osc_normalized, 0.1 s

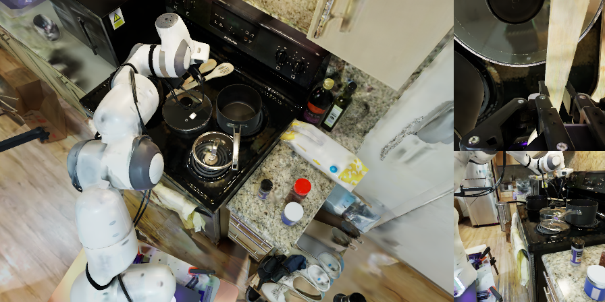R 754 162 92, 23 -12 -97, 49 87 1, 21. Camera 76 -239 1007, 42 17 -89, 39 -92 1

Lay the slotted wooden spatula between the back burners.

[0.051, -0.045, -0.048, 0.015, -0.038, -0.168, 1.00]
